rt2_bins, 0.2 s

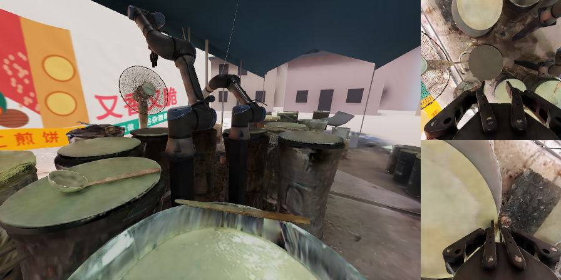R 730 -594 52, 0 1 -100, 65 -76 -1, 10. L 588 71 555, 0 1 -100, -98 17 0, 52. Camera -667 684 288, 70 -68 -23, -69 -72 0

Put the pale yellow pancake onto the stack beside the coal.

0 128 128 129 128 127 128 255 128 128 128 128 128 128 103
